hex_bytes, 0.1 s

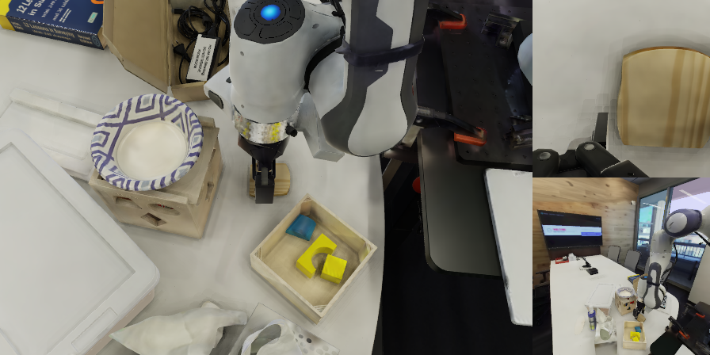R -6 661 342, -2 100 0, 3 0 -100, 79. Camera 680, 0 89 46, 100 0 0

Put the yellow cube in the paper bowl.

80B8256F18058128211B6
